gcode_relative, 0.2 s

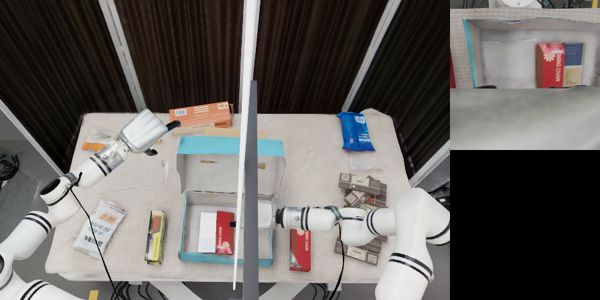R 323 -32 132, -12 14 -98, 3 99 14, 72, tips -22 79 133, -33 138 145, -31 76 88, -43 78 70, -59 76 60. L 500 203 310, 27 -41 -87, 58 -65 49, 87, tips 2 72 139, 15 145 149, 19 75 87, 34 77 76, 49 78 63. Camera -33 17 1200, 49 2 -87, 3 -100 -1

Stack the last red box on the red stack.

T1 G91 G1 X5.6 Y25.9 Z-12.3 A1.2 B-0.4 C0.3 S78.5
T2 G91 G1 X0.0 Y0.0 Z0.0 A0.0 B0.0 C0.0 S89.9
